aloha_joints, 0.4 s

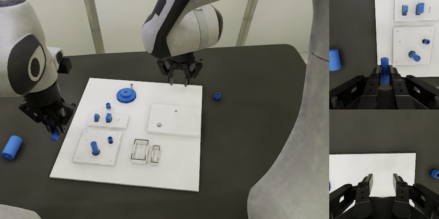R joints 14 20 -3 -131 0 154 -18, 538 -146 66, 6 0 -100, -27 -96 -1, 37. L joints -9 -12 1 -161 0 148 -37, 359 197 119, -2 0 -100, -27 -96 1, 14. Camera -151 5 702, 67 -10 -74, -15 -99 0
[-0.152, -0.209, 0.012, -2.818, -0.005, 2.586, -0.649, 0.16, 0.245, 0.341, -0.046, -2.286, -0.003, 2.689, -0.309, 0.44]

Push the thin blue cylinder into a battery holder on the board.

[-0.229, -0.210, -0.085, -2.814, -0.043, 2.561, -0.804, 0.01, 0.146, 0.256, -0.049, -2.364, 0.046, 2.641, -0.467, 0.44]
